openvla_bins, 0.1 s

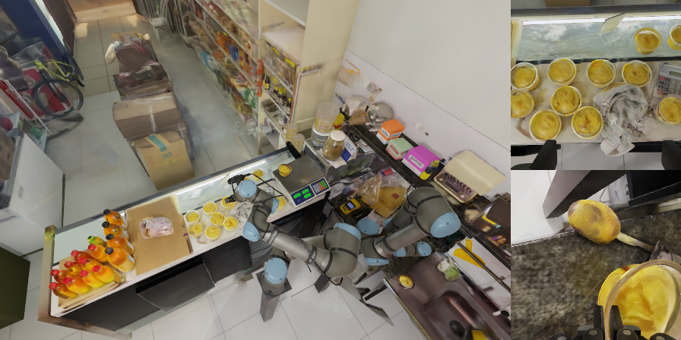R 911 539 1632, -12 32 94, -22 -93 28, 8. L -97 151 1308, -20 23 95, 91 -31 27, 88. Camera 1529, 0 -64 -77

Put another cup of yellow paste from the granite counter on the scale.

130 121 130 127 126 126 23 128 128 128 128 128 128 255
